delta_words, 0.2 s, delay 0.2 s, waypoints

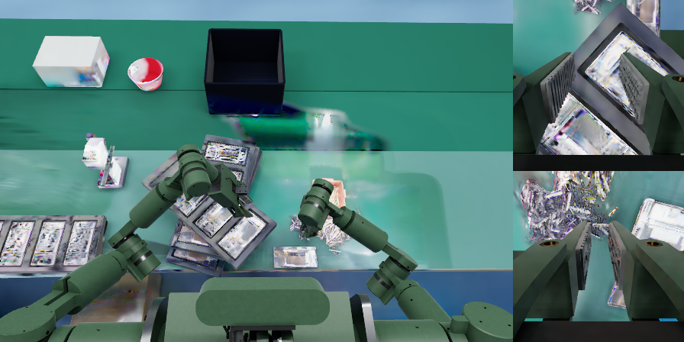R 189 1164 419, 0 100 0, 26 0 -97, 15. L -10 1014 443, 41 91 0, 2 0 -100, 40. Camera 1219, 1 87 49, 100 -2 0

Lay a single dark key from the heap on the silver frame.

R left 2 up 10 near 16 ccw 5 close 7 L right 1 up 1 near 1 cw 1 close 1
